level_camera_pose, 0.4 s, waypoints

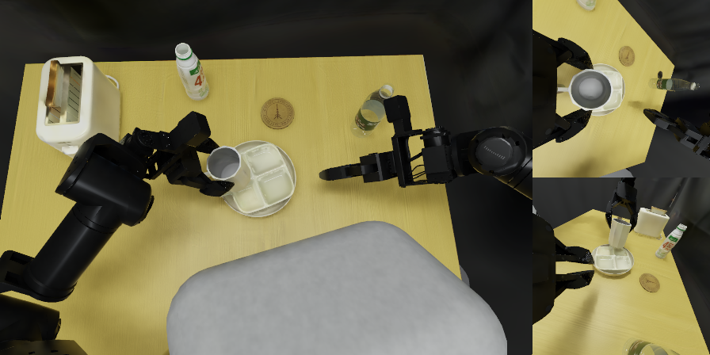R 140 759 207, -67 74 8, 72 62 31, 13. L -90 760 221, 61 79 12, 33 -11 -94, 80. Camera 891, 0 97 25, 100 0 0
R535690302433574508572562531013 L478690305561579512533489406080

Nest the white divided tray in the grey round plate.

R535690302433574508572562531014 L490688305553584509521497402039
